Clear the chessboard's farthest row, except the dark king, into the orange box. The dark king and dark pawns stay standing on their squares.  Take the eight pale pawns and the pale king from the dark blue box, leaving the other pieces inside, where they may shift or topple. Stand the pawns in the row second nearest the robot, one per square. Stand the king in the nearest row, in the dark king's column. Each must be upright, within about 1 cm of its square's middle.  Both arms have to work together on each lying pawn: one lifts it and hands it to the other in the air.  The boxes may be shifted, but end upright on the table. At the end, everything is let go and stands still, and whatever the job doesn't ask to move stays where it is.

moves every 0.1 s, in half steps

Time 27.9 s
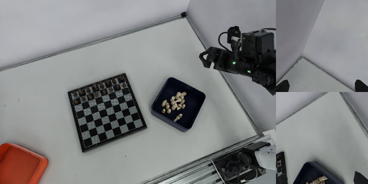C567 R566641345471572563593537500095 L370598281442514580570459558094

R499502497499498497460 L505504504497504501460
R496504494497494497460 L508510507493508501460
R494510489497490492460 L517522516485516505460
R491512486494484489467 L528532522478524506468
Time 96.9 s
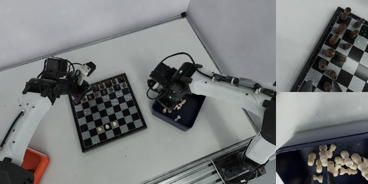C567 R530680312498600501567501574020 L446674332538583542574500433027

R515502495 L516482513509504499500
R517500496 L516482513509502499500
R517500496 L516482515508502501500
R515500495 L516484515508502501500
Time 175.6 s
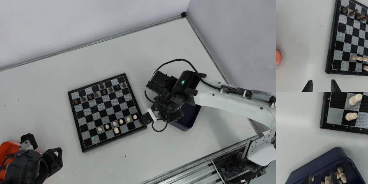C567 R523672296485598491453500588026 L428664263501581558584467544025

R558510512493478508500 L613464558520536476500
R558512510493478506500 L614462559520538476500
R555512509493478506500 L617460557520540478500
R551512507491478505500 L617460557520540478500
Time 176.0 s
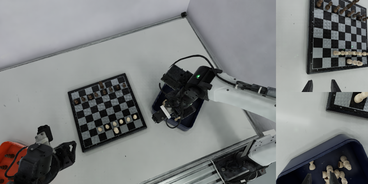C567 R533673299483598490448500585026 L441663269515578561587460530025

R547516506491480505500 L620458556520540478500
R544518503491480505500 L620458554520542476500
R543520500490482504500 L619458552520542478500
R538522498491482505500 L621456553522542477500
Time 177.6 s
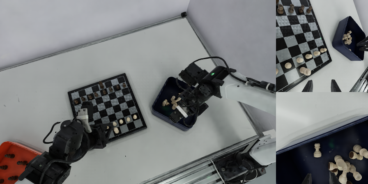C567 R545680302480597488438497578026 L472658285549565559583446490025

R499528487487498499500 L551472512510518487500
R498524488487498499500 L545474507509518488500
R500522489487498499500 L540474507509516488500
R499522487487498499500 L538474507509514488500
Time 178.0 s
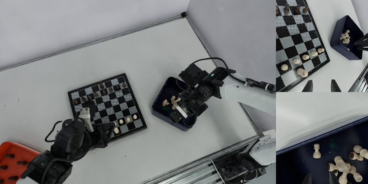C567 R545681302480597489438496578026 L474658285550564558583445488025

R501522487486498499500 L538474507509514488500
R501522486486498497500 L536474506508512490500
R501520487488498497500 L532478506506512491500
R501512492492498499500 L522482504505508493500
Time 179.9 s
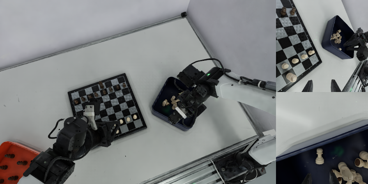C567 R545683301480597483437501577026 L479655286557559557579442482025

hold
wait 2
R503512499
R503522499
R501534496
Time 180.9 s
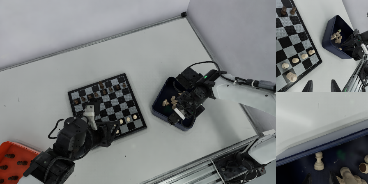C567 R544688301480597483437501578026 L479655286557560557579442482025

R497530492
R497532490
R498532488
R499526487
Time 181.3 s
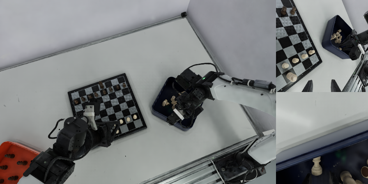C567 R544691301480597483437500578026 L479655286557560557579442482025

R499524487
R497520486
R500520485
R500518483
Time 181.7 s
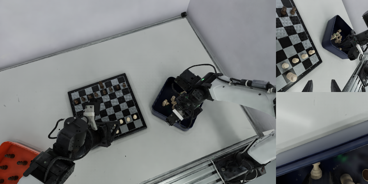C567 R544692301480597484437500578026 L479655286557560557579442482025

R501516486
R501514486
R501514486
R501514486
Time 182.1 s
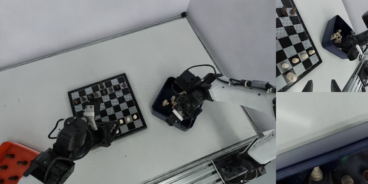C567 R544693301480597484437500578026 L479655286557560557579442482025

R503512486
R501506492
hold
hold
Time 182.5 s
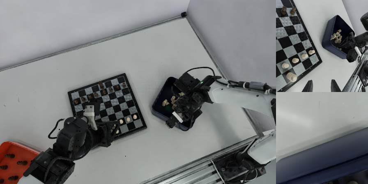C567 R544694299480597483437501578026 L479655286557560557579442482025

hold
hold
hold
R502500501500498500474
R502500501501498498474
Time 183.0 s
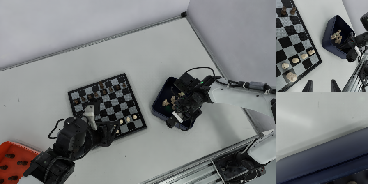C567 R544694299480597483437501578014 L479655286557560557579442482025

R502500501500498500487
R502500501500498500487
R500500500500498500487
R500492500
R502486501
R502468501
R500452500
R499426504
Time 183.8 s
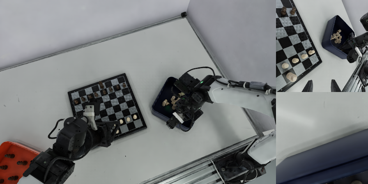C567 R545693298482597481437504578014 L479655286557559557579442482025

R493402508505498504490
R481394505504504512490
R473398498502508518490
R456414487495516528490
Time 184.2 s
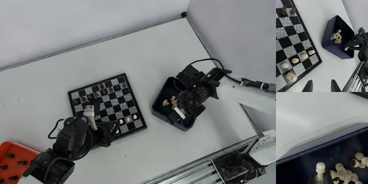C567 R542681300478596485438498579014 L479655286557559557579442482025

R435424480489522539490
R416434479488528547490
R402440482487530553490
R395450484490532556490
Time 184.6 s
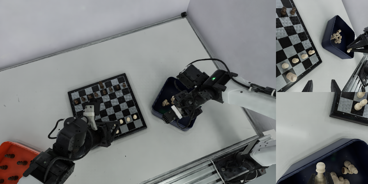C567 R533674297462591484448493585014 L479655286557559557579442482025

R393456483490532558490
R389456488489534560490
R384450495490534563490
R380444499491534565490
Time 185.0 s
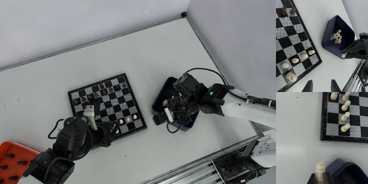C567 R521675292443581487463490592014 L479655286557559557579442482025

R379440501493534566490
R379434501494534569490
R378430503496534569490
R381432506496534569490
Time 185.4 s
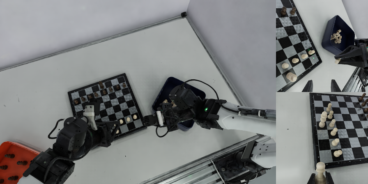C567 R506672289425565493479487597014 L479655286557559557579442482025

R387438513496534565490
R413442519498530553490
R425436522500528549490
R434432521500526548490
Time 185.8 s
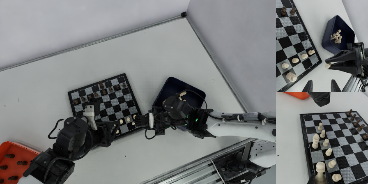C567 R494670289414551501493487599014 L479655286557559557579442482025

R440440515500522543490
R448452512500520539490
R463454513500516532490
R467452513501514530490
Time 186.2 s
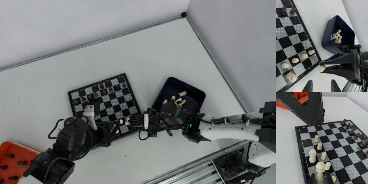C567 R488669288409542506501489599014 L479655286557559557579442482025

R471452512502514529490
R470456510502512527490
R471460508502512527490
R471460508502512527490
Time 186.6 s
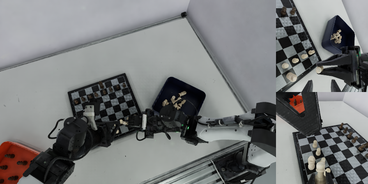C567 R485668288408537509506489599014 L479655286557559557579442482025

R475456509503510525490
R478454511504508523490
R484454513503506520490
R485456511503506519490
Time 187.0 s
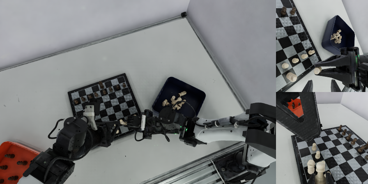C567 R484668288407535511508490599014 L479655286557559557579442482025

R486460509504504517490
R487460510504504517490
R488464508503504514490
R489470506504502512490
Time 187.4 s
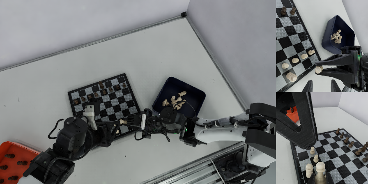C567 R483665289406531513510489599014 L479655286557559557579442482025

R491478505503502510490
R493484501502500505490
R496490500
R496496500
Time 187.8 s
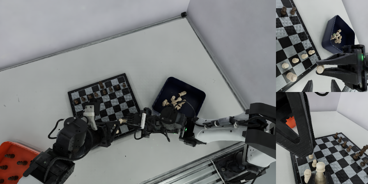C567 R482662290405527514511489599014 L479655286557559557579442482025

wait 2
R503506499
R503506499
R503506499
R503506499
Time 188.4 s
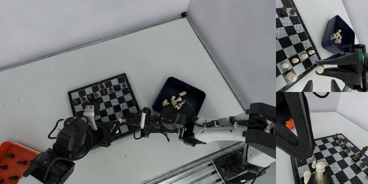C567 R482662290405527514511489599014 L479655286557559557579442482025

R503504499
R503504499
hold
hold
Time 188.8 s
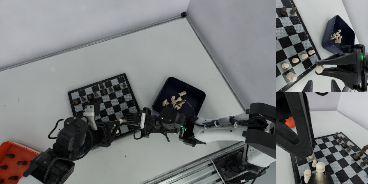C567 R482663290405528514511489599014 L479655286557559557579442482025

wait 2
L500502504500502500500
L500504506497504501500
L500506511493506501500
L504510512492508503500
L510514517490508503500
L516516519492510503500
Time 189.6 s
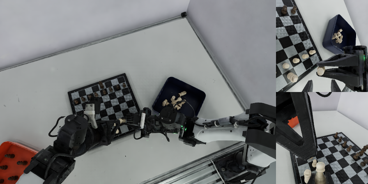C567 R482663290405528514511489599014 L479656287557561555580442483025

L514516514494510504500
L515514512495508502500
L515512512497508501500
L516510513498508499500
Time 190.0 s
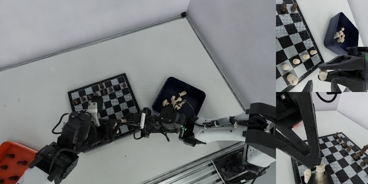C567 R482663290405528514511489599014 L480658288556563553580443484025

L520510514500508500500
L522506515500506500500
L523502518503506499500
L520498519503506499500
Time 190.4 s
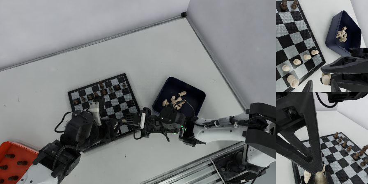C567 R482663290405528514511489599014 L480661289556564552581443484025

L517498517503506499500
L516494515503506497500
L515494512503506497500
L515494512503506497500
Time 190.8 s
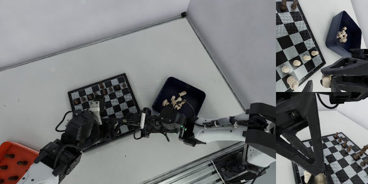C567 R482663290405528514511489599014 L480661290556564552581443484025

L515494512503506497500
L513494510503506499500
L509496506
L506496502
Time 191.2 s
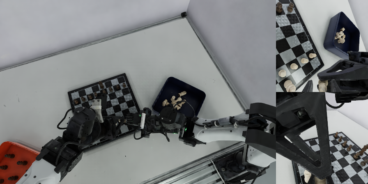C567 R482663290405528514511489599014 L482660291557563552580442482025

hold
hold
hold
hold
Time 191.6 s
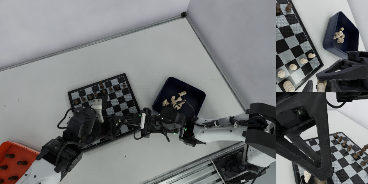C567 R482663290405528514511489599014 L482660291558563552580442481025

L499502497500498500475
L498502499500498500475
L498502499500498500487
L499502497500498500491
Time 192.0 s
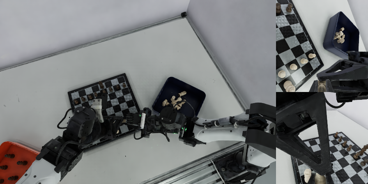C567 R482663290405528514511489599014 L482660291558563552580443481010

L499502497500498500491
L499502497500498500491
L499502497
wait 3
R500498500499500502516
R500498500499500502516
R497496501499500502515
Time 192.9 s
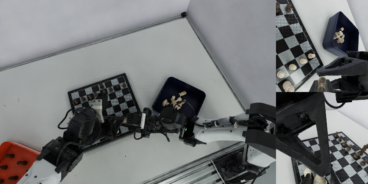C567 R482663290405528514511489599028 L483660291558563552579442481010

R500496500
R498498499 L496500500
R498496499 L496498500
R500498500 L496498500
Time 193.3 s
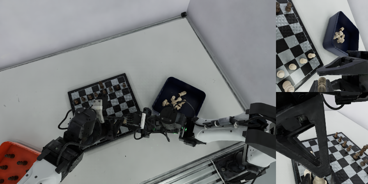C567 R482663290405528514511489599029 L483660291558563552580442481010

R506498500
R512498498
R527494496 L494496498
R541490495 L491492494
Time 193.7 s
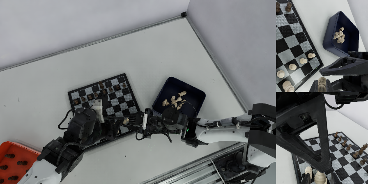C567 R485662289405528514511489599029 L483660291558563552580442481010

R555488498496502494500 L487486489
R564492502494506489500 L483480483
R569506515486512475500 L476484480499502504491
R576528520481516462500 L468492483497504507491
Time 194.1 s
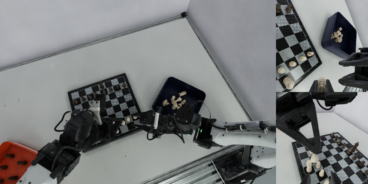C567 R493655289405528516514489598029 L481657289558562553579442481010

R580550527473520448500 L457510485498506516491
R585570530469524442500 L448526486499508523491
R586580532467526437500 L441540485502510533491
R585576536467528437500 L437546486504512538491
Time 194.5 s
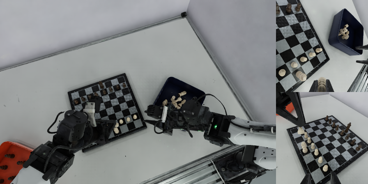C567 R504659294414547521522495598029 L475659287553567551584449479010

R581564539468528440500 L434550489505514543491
R583554540469528442500 L432550492506514543491
R587552537468526444500 L432552492506516545491
R588552533468526444500 L432554492506516545491
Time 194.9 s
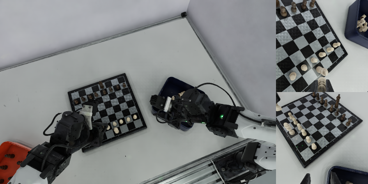C567 R515664301430567524533501594029 L466665287543574551590466473010

R591550530470526445500 L432558492506516545491
R590548527470526445500 L431562494505514547491
R591550525468524444500 L436566494503514546491
R587552524470524445500 L441562496504514545491
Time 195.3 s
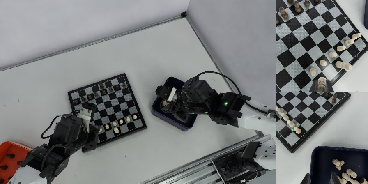C567 R526667307447581524545503589029 L458671286531579552593485467010

R572550514474518453500 L453556499501512535491
R564548506476514458500 L462556498499508530491
R557542503478512463500 L471552502499506523491
R551536507481512467500 L475548503499506519491
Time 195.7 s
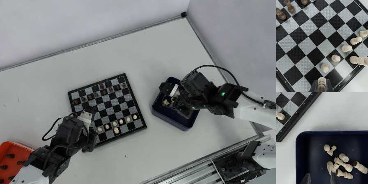C567 R533672309462590520552503585029 L454676285523582552593496464010

R545530507484510470500 L480544503499506514491
R537526504485508473500 L485538505499504513491
R532526502487506478500 L487536506499502508491
R527530502488504480500 L488536504499502508491
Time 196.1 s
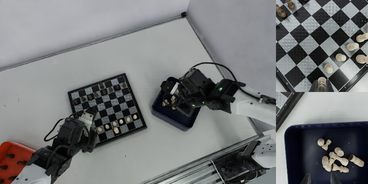C567 R536674311468593519555502583029 L453678285521583552593500463010

R527532502490504483500 L490538503498502506491
R525534503490504483500 L490540503498502506491
R523530501490502483500 L490534503498502506491
R520528499491502484500 L490530503496502505491
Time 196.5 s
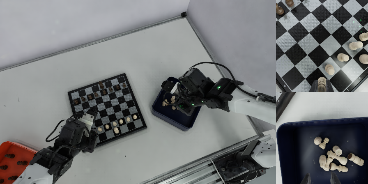C567 R538676311471594518557502582029 L453681285521583552593500462010

R519522497493500486500 L490524503496502505491
R516518498493500486500 L492522503
R517518496493500486500 L492520503
R517518496493500486500 L492520503
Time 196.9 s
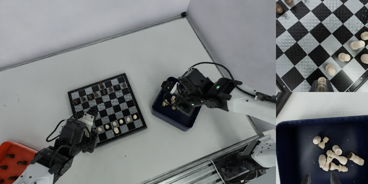C567 R538677311473595517557502582029 L452682285521583551592501462010

R514514497494500489500 L492516503
R510506497496500494500 L497508503
R504500500 L499500504
L499500504
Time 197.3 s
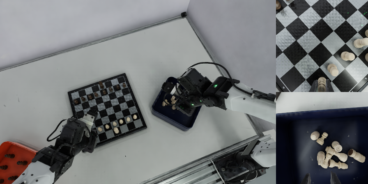C567 R540678311477596515557501582029 L452684285520584550592501461010

hold
hold
hold
L499500502500498500517
L499500502500498500517
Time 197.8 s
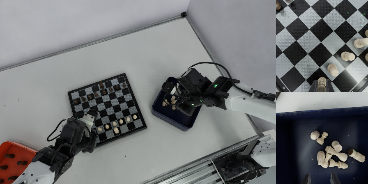C567 R540678311477596514557501582029 L451684285520584550592501461018

L499500502500498500515
L503492503
L506488502
L506488502
R497506501 L506482502
R496512500 L504474500
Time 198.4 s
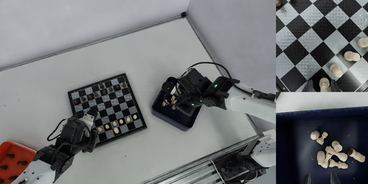C567 R540678311477596515557501582029 L451685286519584550592502462025

R495518502 L503460497
R495524502 L500448489
R496528500 L503432486498502495500
R499532497 L508424486495502491500
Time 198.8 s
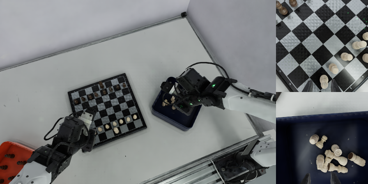C567 R539680312476596515557501582029 L451678286519584551592502462025

R500534496 L521430491483504483500
R502536494 L530442490472506474500
R502534494 L539456490459508467500
R500532494 L545474484453510462500
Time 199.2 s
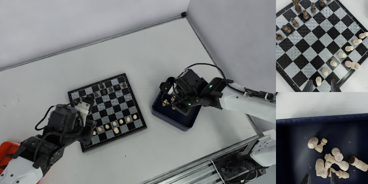C567 R538682313475596516557501582029 L455665291529583548591491460025

R501530492 L550492477445512461500
R503530493 L555498470443512460500
R504530491 L558490474443512458500
R504530491 L562484475446512457500
